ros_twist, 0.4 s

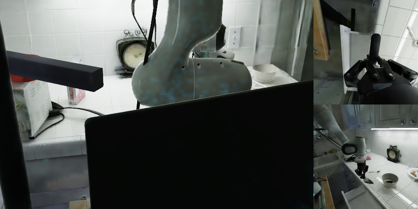R 411 -176 96, -3 -1 -100, 99 15 -3, 28. Camera -701 209 648, 89 -17 -43, -19 -98 0

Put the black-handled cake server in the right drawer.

twist: {linear: {x: -0.056, y: -0.104, z: -0.016}, angular: {x: -0.01, y: 0.00, z: -0.08}}
gripper: {position: 0.000}
